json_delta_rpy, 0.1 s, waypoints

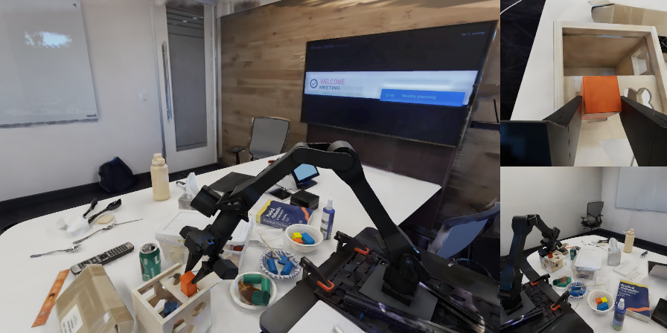R 382 338 176, 13 59 -80, 98 2 18, 27. Camera -69 596 649, 67 -67 -33, -70 -71 3

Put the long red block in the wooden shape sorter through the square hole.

{"arm": {"position": {"x": 0.4, "y": -1.8, "z": -7.4}, "rotation": {"roll": 0.3, "pitch": 0.3, "yaw": -1.1}, "grip": 0.23}}
